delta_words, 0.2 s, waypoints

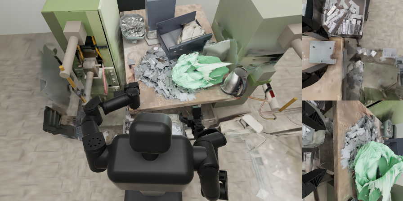R 222 1087 548, -10 57 82, 99 0 12, 94. L -148 1213 675, 0 100 0, -14 0 99, 64. Camera 1219, -2 86 51, 100 2 0

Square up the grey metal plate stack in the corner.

L right 0 open 1
